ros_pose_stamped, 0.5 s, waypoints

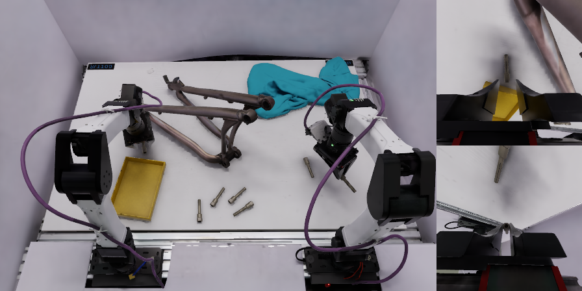R 231 -321 96, -8 -5 -100, 58 -81 0, 17. L 376 297 41, 33 8 -94, 23 -97 0, 42. Camera -176 24 953, 51 1 -86, 0 -100 -2
right_pose: {position: {x: 0.2312, y: -0.3208, z: 0.0964}, orientation: {x: 0.951, y: 0.304, z: -0.047, w: 0.012}}
right_gripper: {position: 0.0173}
left_pose: {position: {x: 0.3758, y: 0.2968, z: 0.0414}, orientation: {x: -0.978, y: -0.116, z: -0.170, w: 0.020}}
left_gripper: {position: 0.0416}

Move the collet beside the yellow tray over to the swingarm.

right_pose: {position: {x: 0.2312, y: -0.3208, z: 0.0964}, orientation: {x: 0.951, y: 0.305, z: -0.048, w: 0.012}}
right_gripper: {position: 0.0000}
left_pose: {position: {x: 0.3708, y: 0.2987, z: 0.0209}, orientation: {x: -0.979, y: -0.120, z: -0.162, w: 0.021}}
left_gripper: {position: 0.0421}
